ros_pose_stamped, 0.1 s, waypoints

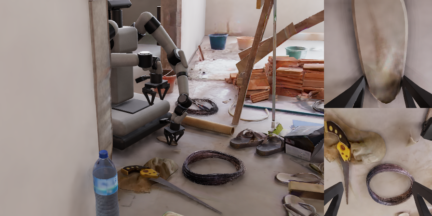R 356 -175 332, -1 1 -100, 0 100 1, 89. L 311 49 15, -17 4 -98, 27 96 0, 48. Camera 1239 -1474 866, -52 79 -34, 84 55 0
right_pose: {position: {x: 0.3564, y: -0.1749, z: 0.3318}, orientation: {x: -0.002, y: -1.000, z: -0.006, w: 0.004}}
right_gripper: {position: 0.0892}
left_pose: {position: {x: 0.3108, y: 0.0489, z: 0.0150}, orientation: {x: -0.136, y: -0.987, z: -0.010, w: 0.088}}
left_gripper: {position: 0.0483}

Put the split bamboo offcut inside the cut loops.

right_pose: {position: {x: 0.3564, y: -0.1729, z: 0.3338}, orientation: {x: -0.002, y: -1.000, z: -0.006, w: 0.004}}
left_pose: {position: {x: 0.3183, y: 0.0544, z: 0.0160}, orientation: {x: -0.145, y: -0.986, z: -0.014, w: 0.086}}
left_gripper: {position: 0.0058}
